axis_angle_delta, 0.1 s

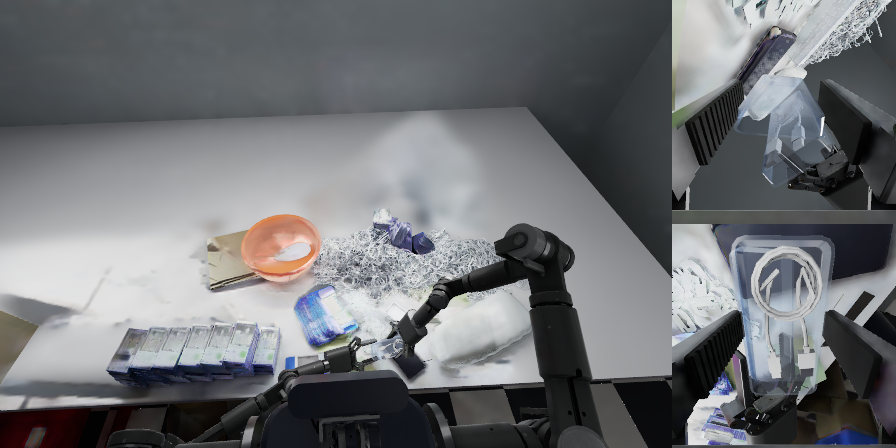R 393 -206 88, 1 26 -96, -96 -28 -9, 61. L 401 -142 54, 32 -92 -23, 71 7 70, 58. Camera -88 20 1280, 67 -3 -74, -6 -100 -1

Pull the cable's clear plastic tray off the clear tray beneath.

right position: 0.2 0.1 0.1; rotation: -0.14 -0.79 -0.60 0.3; gripper: 5.1
left position: 0.1 0.1 -0.2; rotation: 0.48 -0.62 -0.62 0.6; gripper: 4.2
